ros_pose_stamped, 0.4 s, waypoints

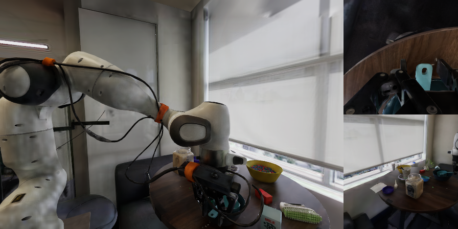R 469 -224 70, -3 -1 -100, -36 93 0, 48. Camera 174 -550 411, 44 89 -6, 90 -45 -1
pose: {position: {x: 0.4691, y: -0.2239, z: 0.0696}, orientation: {x: 0.183, y: -0.983, z: 0.002, w: 0.015}}
gripper: {position: 0.0482}

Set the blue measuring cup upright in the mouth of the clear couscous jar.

pose: {position: {x: 0.4704, y: -0.2212, z: 0.0663}, orientation: {x: 0.174, y: -0.985, z: -0.001, w: 0.000}}
gripper: {position: 0.0478}
